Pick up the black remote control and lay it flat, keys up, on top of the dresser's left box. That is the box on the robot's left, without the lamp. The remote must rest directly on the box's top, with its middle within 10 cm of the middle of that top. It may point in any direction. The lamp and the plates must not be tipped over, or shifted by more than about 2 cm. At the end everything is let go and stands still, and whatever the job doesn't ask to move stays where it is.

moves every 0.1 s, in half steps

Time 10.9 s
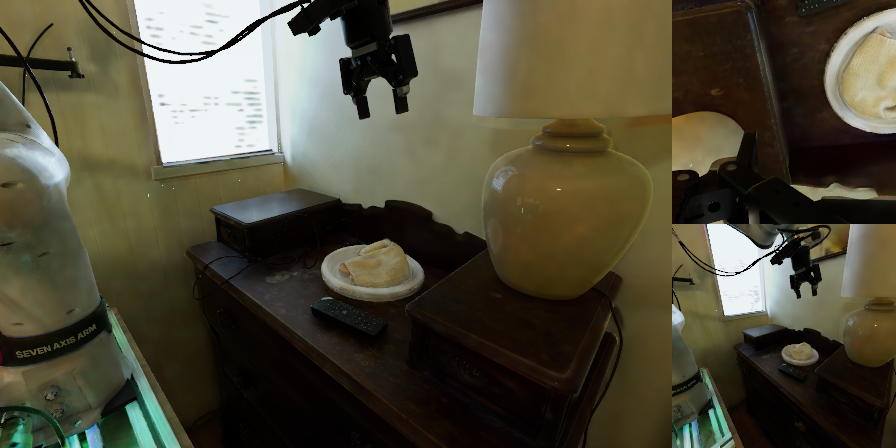C520 R519508393522598501443511581088e396439341

R496518501500508502500
R490538500503518504500
R484564501503530506500
R480584502505540505500
R484574503505536503500
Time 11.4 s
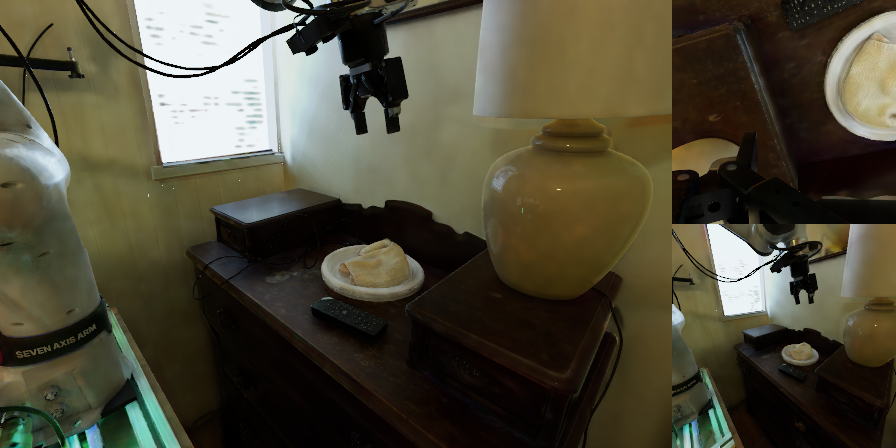C520 R517515393518598500452509587088e397439341

R484578501505538503500
R484580499505540503500
R485568499504536501500
R486574501504538501500
R484580501505542503500
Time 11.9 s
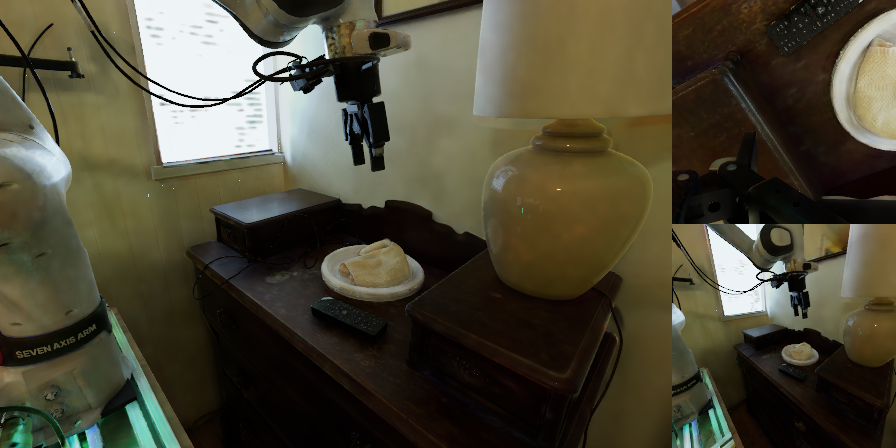C520 R514530394515599498475506597088e399439344

R488570500505536503500
R488576500505538503500
R488582502505542503500
R489570504505536503500
R487576505507538505500
